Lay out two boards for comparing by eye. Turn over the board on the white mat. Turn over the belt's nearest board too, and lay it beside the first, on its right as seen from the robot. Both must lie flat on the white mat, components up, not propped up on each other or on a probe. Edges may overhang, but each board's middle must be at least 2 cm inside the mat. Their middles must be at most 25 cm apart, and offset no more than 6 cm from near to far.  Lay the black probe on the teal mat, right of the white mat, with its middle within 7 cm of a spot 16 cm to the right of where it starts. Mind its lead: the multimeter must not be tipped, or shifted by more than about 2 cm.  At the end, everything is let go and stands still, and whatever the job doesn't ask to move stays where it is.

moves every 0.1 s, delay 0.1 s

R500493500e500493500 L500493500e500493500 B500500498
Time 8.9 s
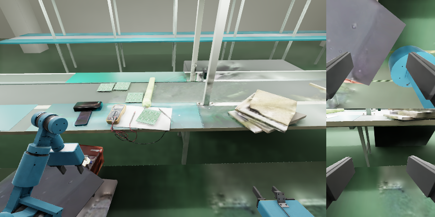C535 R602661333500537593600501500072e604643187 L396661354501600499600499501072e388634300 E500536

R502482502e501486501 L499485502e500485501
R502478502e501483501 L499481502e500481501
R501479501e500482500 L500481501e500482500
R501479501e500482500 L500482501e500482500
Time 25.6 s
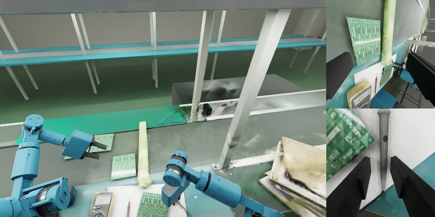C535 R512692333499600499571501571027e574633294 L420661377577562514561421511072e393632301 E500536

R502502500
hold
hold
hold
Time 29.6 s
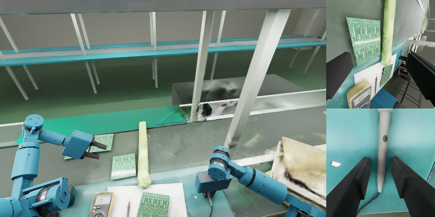C535 R551693339500600499599500516030e608634295 L420661377577562514561421511072e393632301 E500536

R494479498499512504511
R488476496498523507509
R483481493498530509512
R480485492497536510509
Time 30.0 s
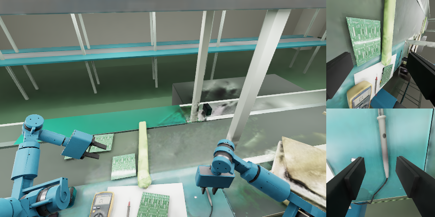C535 R548684339493600499599506491045e607635295 L420661377577562514561421511072e393632301 E500536

R480488491496537510510
R479489491496537510507e477519476
R479491491494537511509e475519474
R478492490492536512506
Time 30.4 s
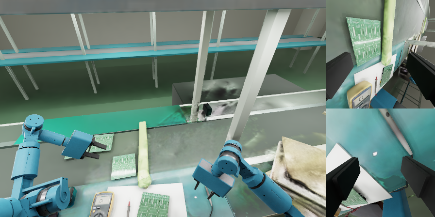C535 R540679336479598501576518438059e599642287 L420661377577562514561421511072e393632301 E500536

R479493490490535512506
R479494490489535512500
R479495491488535512505
R479496491487535512500
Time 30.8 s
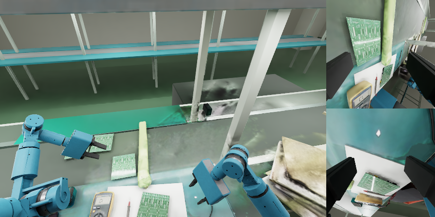C535 R532676332463593503529515405068e590648276 L420661377577562514561421511072e393632301 E500536

R479497490485534512500e484508478
R479497490483533513500e488506479
R482498491482532512500
R480498491481531513500
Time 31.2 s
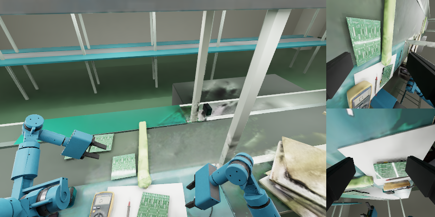C535 R523675329449586505476492403070e582651266 L420661377577562514561421511072e393632301 E500536

R479498491480531513500e485504476
R479499490479530513500e490504476
R482500490478529513500
R480500491476528514500
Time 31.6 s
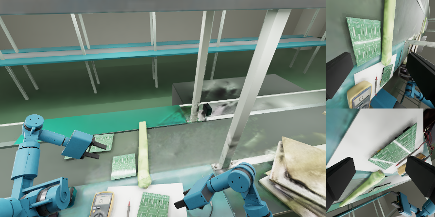C535 R515674325436577507441457432070e574653256 L420661377577562514561421511072e393632301 E500536

R479500491475527514500e484500478
R480501491474526514500e490500478
R484502491477522512500
R484501492479520511500
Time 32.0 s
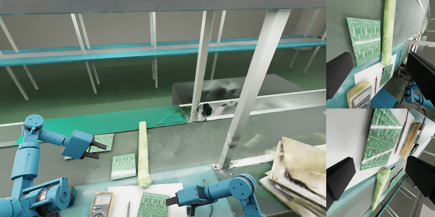C535 R507674322425566509434427480070e567653246 L420661377577562514561421511072e393632301 E500536

R488501495485515508500e505503484
R493501496490510505500e510503489
R498502497495504502500
hold
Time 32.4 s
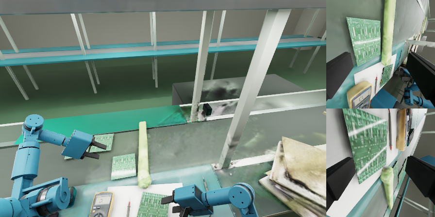C535 R502674320420559512441419509070e566653240 L420661377577562514561421511072e393632301 E500536

hold
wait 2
R500508499501500504500
R499516499502499508500
R500520497501499508500e528507492
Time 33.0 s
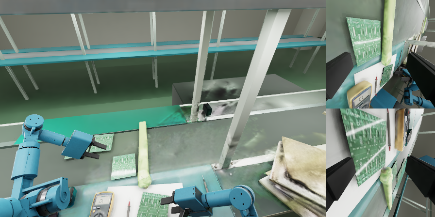C535 R501676320418555512445417507070e568654239 L420661377577562514561421511072e393632301 E500536

R499519498500499508500e533508495
R500515498500499505500
R499507500500500504500
R498502500e514502501
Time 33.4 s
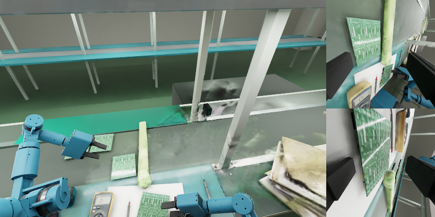C535 R500683319412546511454411506070e577656237 L420661377577562514561421511072e393632301 E500536

Re513502501
R502501499
hold
hold
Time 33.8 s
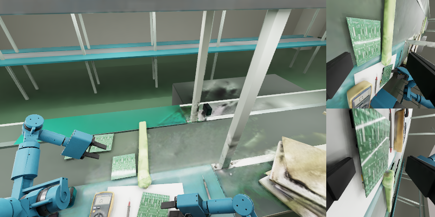C535 R500683319412545512455411506070e581657237 L420661377577562514561421511072e393632301 E500536

R498500500
R497500500
R496500500e516501504
R494500501e520502506
R496502500
R495500500
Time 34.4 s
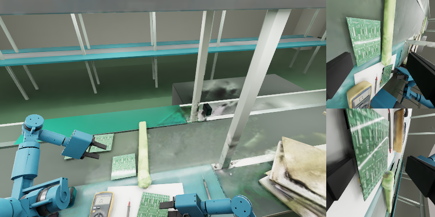C535 R498683319411545512456411506070e585657238 L420661377577562514561421511072e393632301 E500536

R497500500e508500503
Re509500503
hold
hold
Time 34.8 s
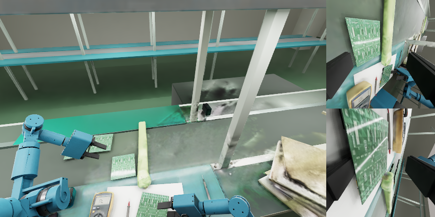C535 R497683319411545512456411507070e586657239 L420661377577562514561421511072e393632301 E500536

hold
R500497500500500500489
R500494500500500500489
R499493500500500500482
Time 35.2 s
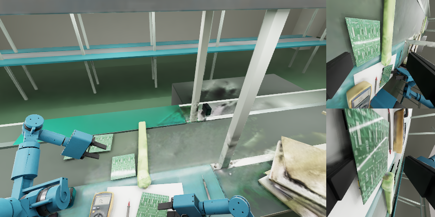C535 R497683319411545511455411507063e587657239 L420661377577562514561421511072e393632301 E500536

R499493500500500500485e515500506
R499493500500500500480e518500508
R501495500501500499485
R499493500501500500480
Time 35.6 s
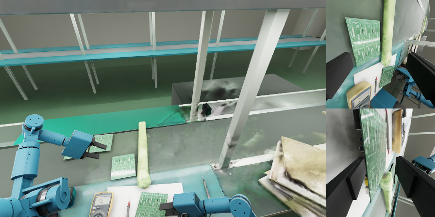C535 R497681319412546511455411507038e590658241 L420661377577562514561421511072e393632301 E500536

R499493500500500500484
R497493501500500500482e509499508
R496493501500500500487e511499509
R498498500500499500493
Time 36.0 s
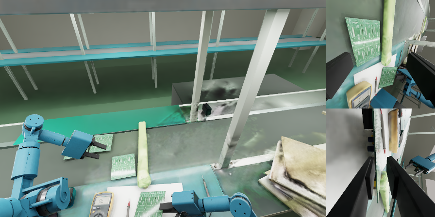C535 R496678319412545512455411507014e592657242 L420661377577562514561421511072e393632301 E500536

R497500500
R498501501500500500490
R499500500500500500491
R501495500e509499504
